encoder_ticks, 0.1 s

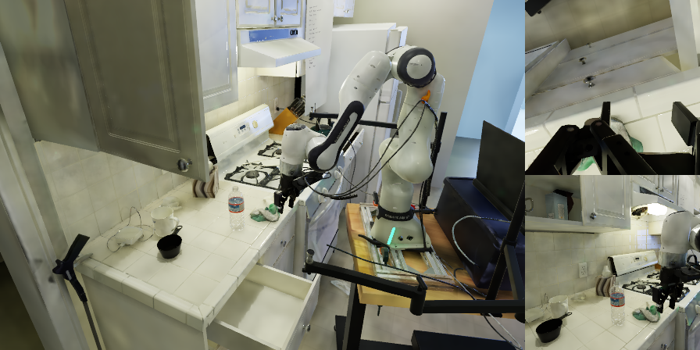R joints 14 -7 -9 -156 -8 153 48, 415 38 112, 7 -2 -100, 57 82 3, 61. Camera 339 1113 780, 14 -89 -43, -99 -16 0
2203,1965,1946,271,1952,3794,2596,61

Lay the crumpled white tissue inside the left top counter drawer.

2156,2005,1881,362,2002,3710,2516,68
